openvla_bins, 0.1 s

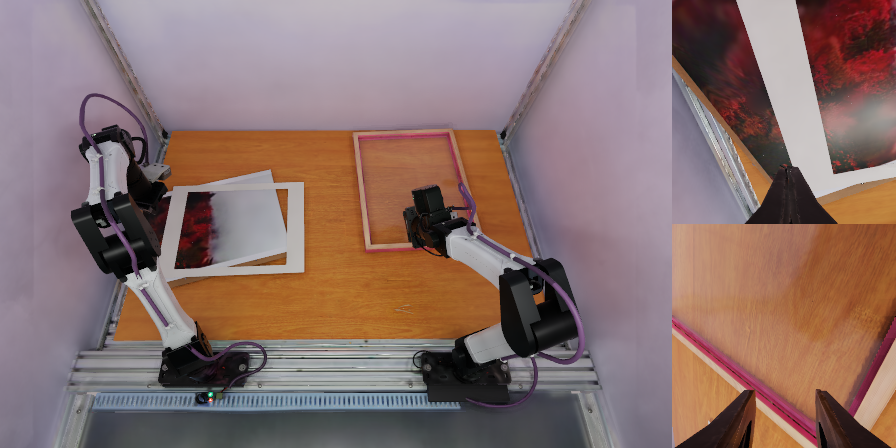R 202 -6 1013, -8 -12 99, 21 97 14, 30. L -470 -38 991, -1 51 86, 98 19 -10, 0. Camera 967, 1 -51 -86

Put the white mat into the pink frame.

114 125 129 128 115 115 82 128 128 128 128 128 128 0
